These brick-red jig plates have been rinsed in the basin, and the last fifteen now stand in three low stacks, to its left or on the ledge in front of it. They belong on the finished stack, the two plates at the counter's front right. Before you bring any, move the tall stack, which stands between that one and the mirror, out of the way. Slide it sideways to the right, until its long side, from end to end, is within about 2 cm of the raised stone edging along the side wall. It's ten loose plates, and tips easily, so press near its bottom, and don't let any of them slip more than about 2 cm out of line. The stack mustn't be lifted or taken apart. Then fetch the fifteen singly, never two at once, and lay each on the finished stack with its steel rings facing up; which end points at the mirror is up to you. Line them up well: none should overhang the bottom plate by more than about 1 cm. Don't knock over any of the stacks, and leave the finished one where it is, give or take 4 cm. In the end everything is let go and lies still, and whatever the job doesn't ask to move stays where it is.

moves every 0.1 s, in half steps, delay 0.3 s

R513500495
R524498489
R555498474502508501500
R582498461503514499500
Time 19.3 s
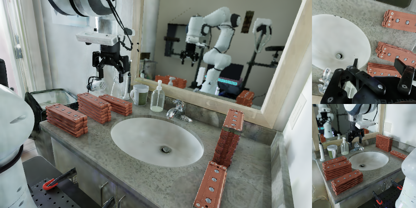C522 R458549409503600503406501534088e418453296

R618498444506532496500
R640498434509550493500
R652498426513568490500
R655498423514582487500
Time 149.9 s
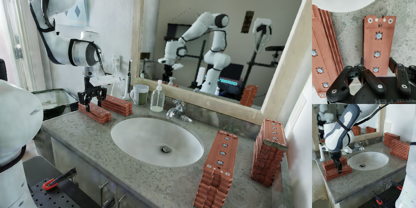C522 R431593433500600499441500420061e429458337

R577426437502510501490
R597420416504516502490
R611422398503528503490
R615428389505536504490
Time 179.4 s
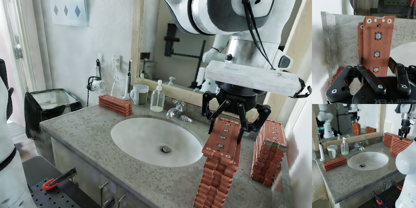C522 R548555335501600500413501549061e437453305

R498496499
R494496499
R492496499
R492496499
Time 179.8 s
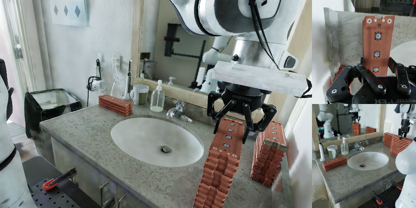C522 R550555336501600500413501549061e439453306

R492496499
R492496499
R492496499
R492496499
R492496499
R492498499
R494500499
R496502500
R496502500
R497504501
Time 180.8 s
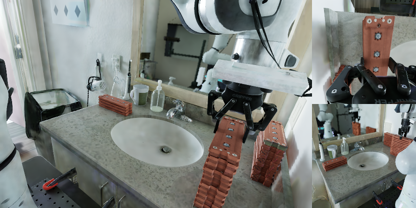C522 R550554336501600500413501549061e438453306

hold
hold
hold
hold
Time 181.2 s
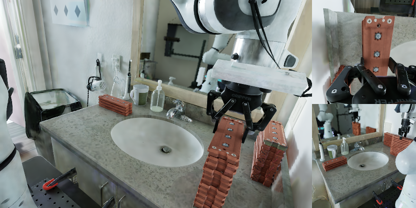C522 R549554336500600500413500549061e438453306

hold
R502498501500500500514
R502500501500500500513
R502500501500500500513
R502500501500500500507
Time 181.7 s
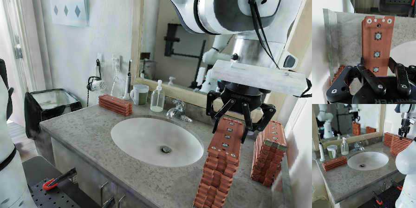C522 R549554336500600500413500549061e438453306

hold
R500504500
R500504500
R500504500
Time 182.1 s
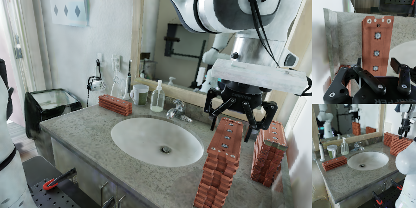C522 R549553336501600500413500549074e438453306

R500504500
R500504500
R500504500
R498492506499500502514
R494480508500500500514
R476462531500500500511
R458446552
R431438584500496500500
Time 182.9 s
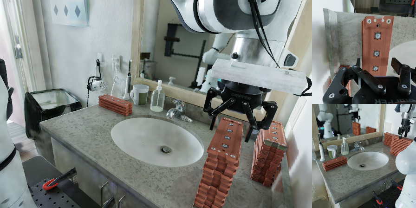C522 R549553336500600500413500549086e437453305

R413438606498490499500
R397448619498482499500
R387462621496474498500
R384476618497462497500
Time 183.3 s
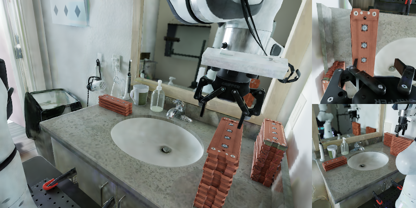C522 R542547347499600501411499545088e433452304

R385484616497454497500
R386492614499448497500
R387496615498442499500
R389502616498438499500
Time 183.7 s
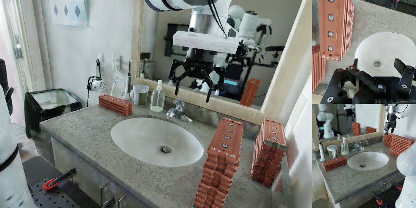C522 R525542369500600501404499528088e428452303

R390504618500436500500
R391510621502434501500
R394516624502434501500
R401526629502434501500
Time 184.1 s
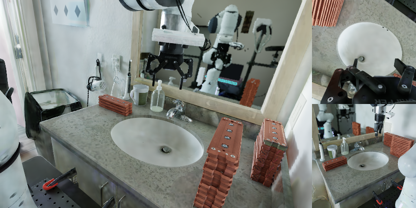C522 R507543388501600499400501497088e426452303

R407530636502436501500
R411536640502436501500
R413538646502434501500
R413546646502434501500
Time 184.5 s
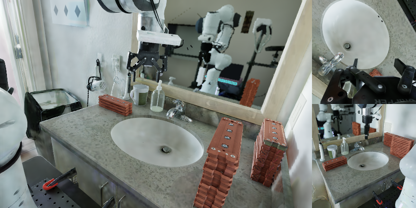C522 R489546406500600499407500464088e427452308

R414552648502434501500
R416564645502440501500
R418572645502444501500
R423588639502452501500
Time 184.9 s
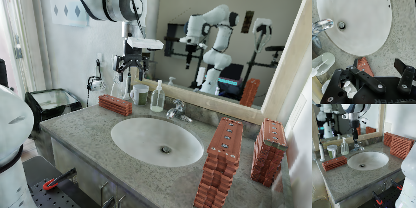C522 R473552425501600499424500435088e430453318

R430600633502460501500
R446610616500472500500
R459616600501480498500
R480608576502486496500
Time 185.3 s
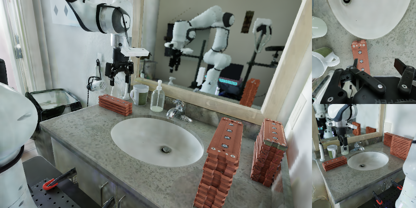C522 R457565443499600500443499418088e433457333

R492598560502492494500
R503574543502496494500
R508552532502498494500
R510526526504500495500
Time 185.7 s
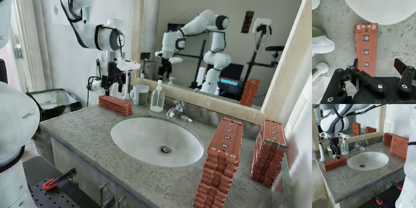C522 R450582452498600499450498413088e436463346

R509508524504500495500
R510498522504500495500
R509494519504500495500
R509496519502500494500
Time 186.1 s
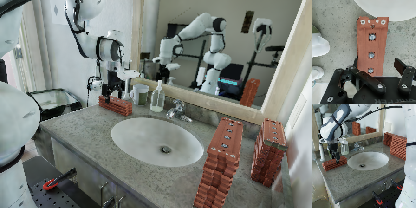C522 R450590454498600498451497413088e437466351

R510496517502500494500
R507498514
R504500511
R501502507
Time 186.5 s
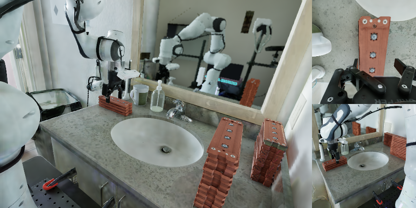C522 R451589455499600499451499413088e437466352

R498502504
hold
hold
hold
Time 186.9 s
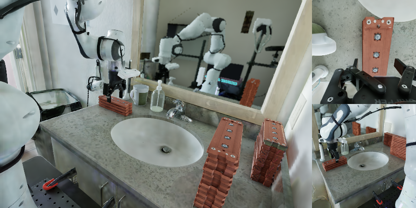C522 R452589457500600500451500413088e437467352

hold
hold
R501500498500500500460
R501500498500500500460
R501500498500500500460
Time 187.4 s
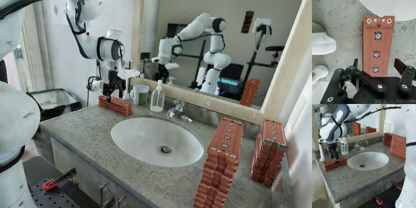C522 R451589457500600500451500413088e437467353

R501500498500500500460
R501500498500500500460
R501500498500500500460
R501500498500500500460
